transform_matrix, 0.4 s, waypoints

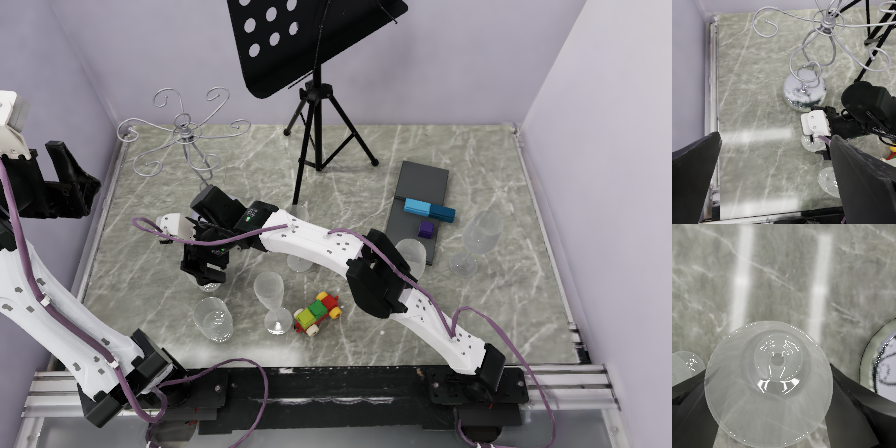R 242 277 95, -10 75 -65, 99 12 -2, 68. L 206 379 457, 90 -9 -43, -9 -100 2, 89. Camera -180 5 966, 52 -3 -85, -2 -100 2
right matrix: -0.064 0.993 -0.104 0.242 0.646 0.121 0.754 0.277 0.761 -0.019 -0.649 0.095; gripper: 0.068
left matrix: 0.432 -0.093 0.897 0.206 -0.023 -0.995 -0.092 0.379 0.901 0.019 -0.432 0.457; gripper: 0.089

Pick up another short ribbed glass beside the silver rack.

right matrix: -0.038 0.994 -0.103 0.242 0.630 0.104 0.770 0.278 0.776 -0.036 -0.630 0.099; gripper: 0.049
left matrix: 0.434 -0.087 0.897 0.208 0.008 -0.995 -0.100 0.374 0.901 0.051 -0.431 0.456; gripper: 0.090
